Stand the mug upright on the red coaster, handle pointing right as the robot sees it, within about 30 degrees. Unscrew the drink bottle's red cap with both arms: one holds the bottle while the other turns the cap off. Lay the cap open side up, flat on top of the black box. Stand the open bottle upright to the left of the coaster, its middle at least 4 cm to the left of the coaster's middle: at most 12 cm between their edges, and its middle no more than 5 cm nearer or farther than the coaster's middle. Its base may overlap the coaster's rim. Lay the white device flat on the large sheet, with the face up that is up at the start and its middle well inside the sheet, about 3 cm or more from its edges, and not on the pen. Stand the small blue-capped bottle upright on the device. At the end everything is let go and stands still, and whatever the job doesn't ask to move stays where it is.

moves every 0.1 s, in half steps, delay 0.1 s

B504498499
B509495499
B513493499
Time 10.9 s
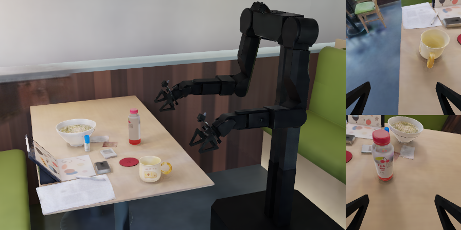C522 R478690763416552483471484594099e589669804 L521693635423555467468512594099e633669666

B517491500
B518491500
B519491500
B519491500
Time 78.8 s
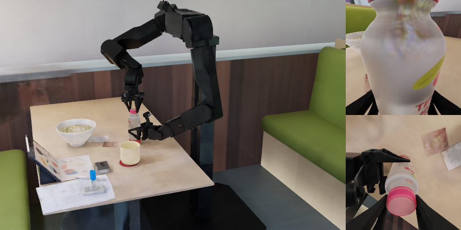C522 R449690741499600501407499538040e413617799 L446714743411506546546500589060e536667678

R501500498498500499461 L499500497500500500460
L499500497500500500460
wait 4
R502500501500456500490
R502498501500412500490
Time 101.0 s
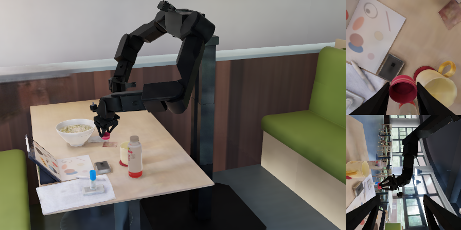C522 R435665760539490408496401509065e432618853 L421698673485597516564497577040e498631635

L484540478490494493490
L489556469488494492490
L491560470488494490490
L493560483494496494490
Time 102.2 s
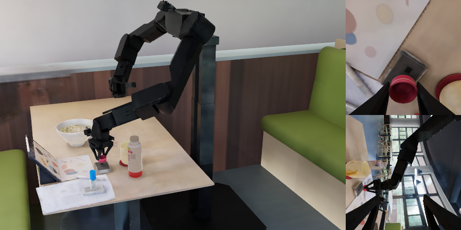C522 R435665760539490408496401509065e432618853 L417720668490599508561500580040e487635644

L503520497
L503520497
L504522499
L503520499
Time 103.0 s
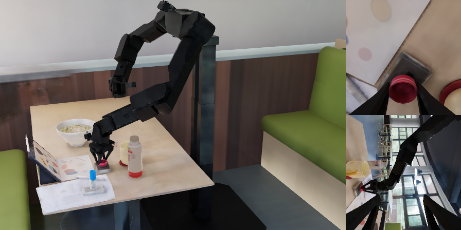C522 R435665760539490408496401509065e432618853 L418725667490599508560500580040e486636646

L502504501
L503504499
hold
L500502500500500500524
L499502502500500500524
L500502500500500500522
L502500501500500500505
L501500498
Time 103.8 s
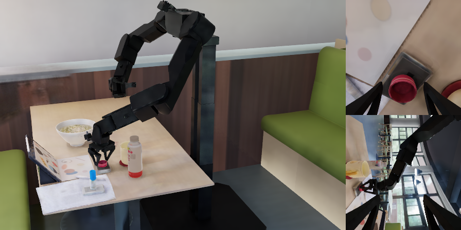C522 R435665760539490408496401509065e432618853 L417725667490599508560500580062e486636646

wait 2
L501478498
L501456498
L496430507
L498418493
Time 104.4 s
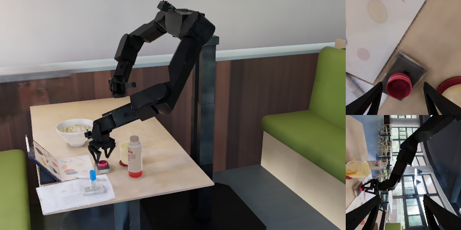C522 R435665760539490408496401509065e432618853 L418719669492599507561499579062e487635644

L497420489
L495426494
L492434498
L490438497
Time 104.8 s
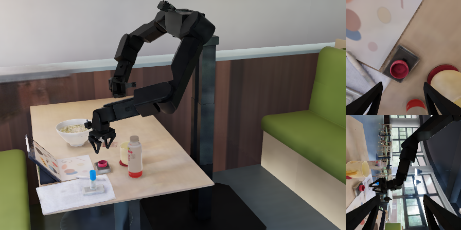C522 R435665760539490408496401509065e432618853 L419708669492599507561499579062e491633640

L492460491
L495478490
L497488491
L499488491
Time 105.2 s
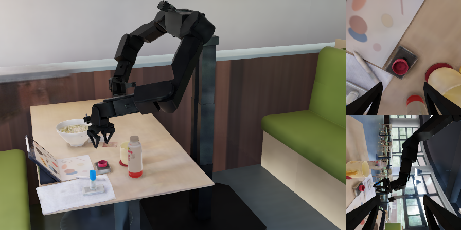C522 R435665760539490408496401509065e432618853 L418704669491599507562499579062e491631638

L499488491
L497490491
L498494493
L498496499
hold
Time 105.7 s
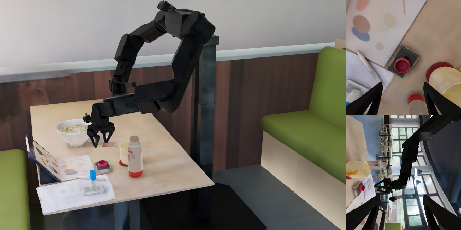C522 R435665760539490408496401509065e432618853 L418703668491599507561500579062e492631638

hold
hold
hold
hold
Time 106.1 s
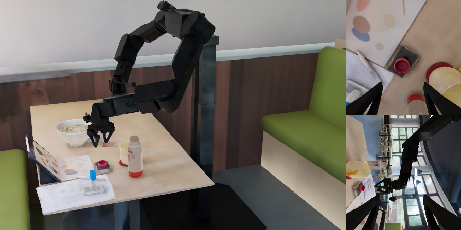C522 R435665760539490408496401509065e432618853 L418703668490599508561500579062e492631638

hold
hold
hold
hold
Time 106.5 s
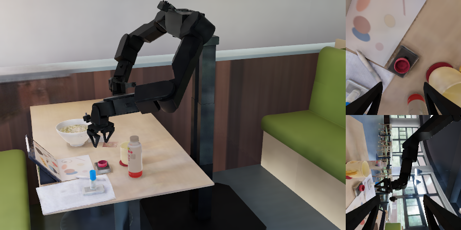C522 R435665760539490408496401509065e432618853 L418703668490599508561500579062e492631638

hold
hold
hold
hold
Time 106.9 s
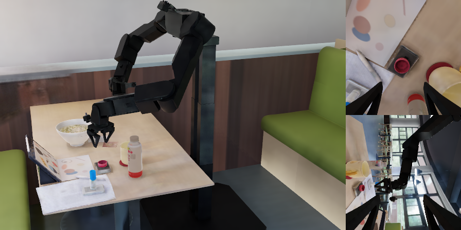C522 R435665760539490408496401509065e432618853 L418703668490599508561500579062e492631638

done
